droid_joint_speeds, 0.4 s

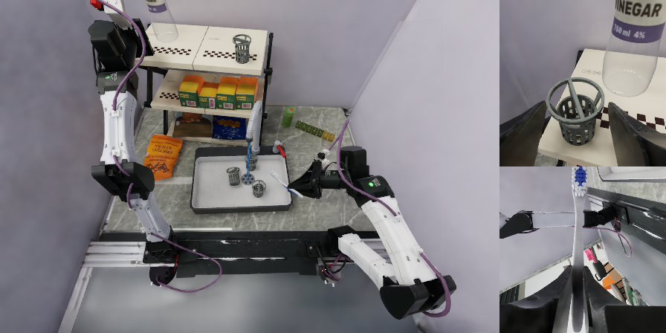R joints 10 48 48 -46 -53 65, 148 -123 260, 27 86 -43, -34 -33 -88, 13. L joints 5 113 133 -16 0 0, 573 371 491, 99 10 9, 11 -99 0, 69. Camera -131 33 864, 51 -3 -86, -3 -100 2

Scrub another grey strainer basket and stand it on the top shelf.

[0.00, 0.00, 0.00, 0.00, 0.00, 0.00, 1.00, 0.00, -0.11, -0.15, 0.05, 0.00, 0.00, 0.20]
